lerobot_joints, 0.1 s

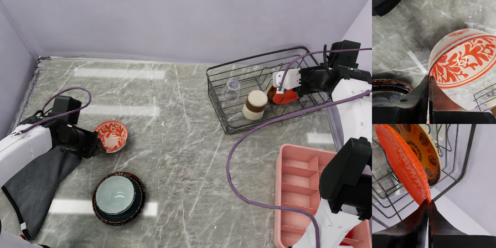R joints -13 120 107 -40 -21 -111, 555 -404 178, 63 22 -74, 72 18 67, 4. L joints -6 96 60 -38 3 -78, 335 226 64, 27 -9 -96, 91 -30 29, 4. Camera 4 -38 827, 49 0 -87, 3 -100 2
{"right_j1.pos": -12.9, "right_j2.pos": 120.0, "right_j3.pos": 106.7, "right_j4.pos": -40.4, "right_j5.pos": -20.6, "right_j6.pos": -111.0, "right_grip.pos": 5, "left_j1.pos": -5.8, "left_j2.pos": 96.1, "left_j3.pos": 59.6, "left_j4.pos": -38.4, "left_j5.pos": 3.5, "left_j6.pos": -78.3, "left_grip.pos": 5}

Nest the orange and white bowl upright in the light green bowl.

{"right_j1.pos": -12.8, "right_j2.pos": 120.2, "right_j3.pos": 104.8, "right_j4.pos": -38.1, "right_j5.pos": -20.9, "right_j6.pos": -110.5, "right_grip.pos": 0, "left_j1.pos": -5.8, "left_j2.pos": 96.1, "left_j3.pos": 59.6, "left_j4.pos": -38.4, "left_j5.pos": 3.5, "left_j6.pos": -78.3, "left_grip.pos": 0}
